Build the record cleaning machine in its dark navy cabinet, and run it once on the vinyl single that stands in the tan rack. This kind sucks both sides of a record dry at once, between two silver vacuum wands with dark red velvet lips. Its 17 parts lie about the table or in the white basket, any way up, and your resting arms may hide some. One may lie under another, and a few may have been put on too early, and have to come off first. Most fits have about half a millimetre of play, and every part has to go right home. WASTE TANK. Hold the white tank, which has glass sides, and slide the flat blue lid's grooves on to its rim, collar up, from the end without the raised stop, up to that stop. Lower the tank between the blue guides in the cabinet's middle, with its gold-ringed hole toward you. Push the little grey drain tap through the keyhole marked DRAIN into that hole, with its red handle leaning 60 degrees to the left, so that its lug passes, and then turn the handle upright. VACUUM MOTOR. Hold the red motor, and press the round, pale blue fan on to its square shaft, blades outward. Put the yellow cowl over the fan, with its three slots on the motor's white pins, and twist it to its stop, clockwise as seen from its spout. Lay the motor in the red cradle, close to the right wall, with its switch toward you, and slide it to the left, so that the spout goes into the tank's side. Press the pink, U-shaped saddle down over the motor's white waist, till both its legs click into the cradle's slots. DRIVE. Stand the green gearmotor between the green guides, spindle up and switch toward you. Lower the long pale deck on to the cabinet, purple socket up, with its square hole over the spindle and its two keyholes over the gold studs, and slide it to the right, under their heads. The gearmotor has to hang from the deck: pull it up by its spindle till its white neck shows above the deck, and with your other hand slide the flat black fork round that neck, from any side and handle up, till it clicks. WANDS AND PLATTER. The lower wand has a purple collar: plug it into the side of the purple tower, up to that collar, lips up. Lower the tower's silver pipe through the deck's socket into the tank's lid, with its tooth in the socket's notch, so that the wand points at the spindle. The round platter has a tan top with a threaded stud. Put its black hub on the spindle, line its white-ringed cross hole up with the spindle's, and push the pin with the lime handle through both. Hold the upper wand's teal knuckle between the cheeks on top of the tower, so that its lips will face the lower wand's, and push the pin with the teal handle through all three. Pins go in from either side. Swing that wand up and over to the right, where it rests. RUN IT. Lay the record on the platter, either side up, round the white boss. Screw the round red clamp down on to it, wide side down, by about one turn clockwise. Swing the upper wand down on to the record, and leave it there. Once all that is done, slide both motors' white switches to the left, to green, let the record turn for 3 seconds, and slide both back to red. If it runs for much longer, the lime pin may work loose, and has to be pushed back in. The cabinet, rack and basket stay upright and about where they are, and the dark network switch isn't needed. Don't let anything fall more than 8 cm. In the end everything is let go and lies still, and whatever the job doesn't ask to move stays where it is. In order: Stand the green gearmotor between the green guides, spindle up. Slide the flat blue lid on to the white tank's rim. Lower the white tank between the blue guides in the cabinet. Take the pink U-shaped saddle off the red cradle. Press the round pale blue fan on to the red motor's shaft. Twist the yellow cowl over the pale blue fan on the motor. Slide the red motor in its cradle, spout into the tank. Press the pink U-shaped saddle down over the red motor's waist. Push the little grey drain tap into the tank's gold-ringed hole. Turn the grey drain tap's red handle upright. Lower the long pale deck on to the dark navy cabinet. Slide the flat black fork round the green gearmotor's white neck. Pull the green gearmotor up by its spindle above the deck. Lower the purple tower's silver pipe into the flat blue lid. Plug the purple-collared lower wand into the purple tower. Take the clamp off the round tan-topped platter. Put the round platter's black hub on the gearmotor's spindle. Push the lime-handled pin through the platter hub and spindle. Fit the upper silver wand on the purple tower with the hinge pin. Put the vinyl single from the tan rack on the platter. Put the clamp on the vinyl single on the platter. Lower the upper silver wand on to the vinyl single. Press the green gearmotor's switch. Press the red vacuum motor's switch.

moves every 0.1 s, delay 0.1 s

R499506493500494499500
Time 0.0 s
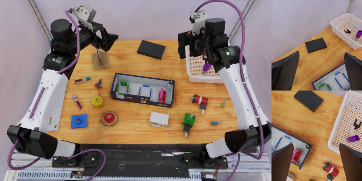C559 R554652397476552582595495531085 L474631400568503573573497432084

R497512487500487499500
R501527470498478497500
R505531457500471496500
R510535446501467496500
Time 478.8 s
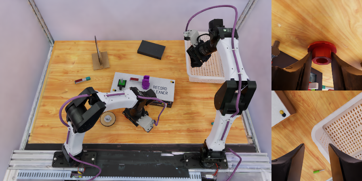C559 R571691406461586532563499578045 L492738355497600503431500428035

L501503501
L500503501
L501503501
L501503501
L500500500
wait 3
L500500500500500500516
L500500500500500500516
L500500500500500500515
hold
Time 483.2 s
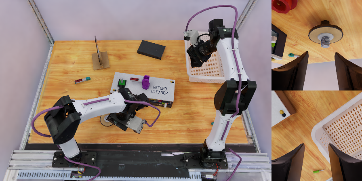C559 R571691406461586532563499578045 L471719344477597510453498412050

L496495498
L497495499
L497496499
L498497499
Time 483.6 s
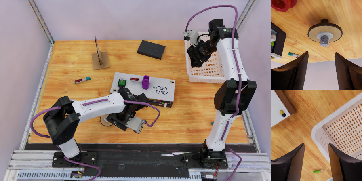C559 R571691406461586532563499578045 L471718344477597511454499411050

hold
hold
hold
hold
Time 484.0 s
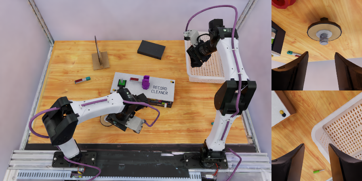C559 R571691406461586532563499578045 L470717344477597512455500411050

hold
L499503501500491499500
L497506500500482499500
L495509502500473499500
L495513504499467499500
L496516506499466499500
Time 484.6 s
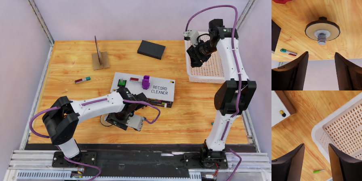C559 R571691406461586532563499578045 L468718344475596510467502406050

L501516508499467497500
L504518508500477496500
L506521509500486495500
L505522506500493496500
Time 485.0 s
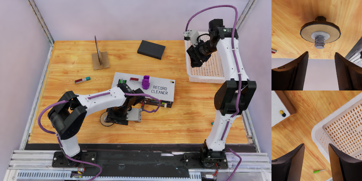C559 R571691406461586532563499578045 L465722345471596503493501400050

L502523502498496498500
L501519500498497499500
L503514501498498498500
L505510503499498497500
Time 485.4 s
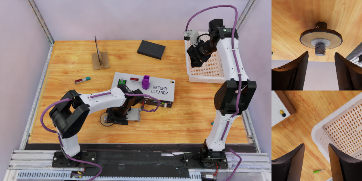C559 R571691406461586532563499578045 L464726345471596502497502400050

L505509503498498497500
L504508502498498498500
L504508502498498498500
L504507502
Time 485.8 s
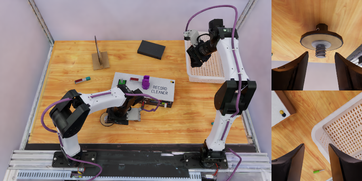C559 R571691406461586532563499578045 L465727346472596502498501400050

L504505501
L503502501
hold
hold
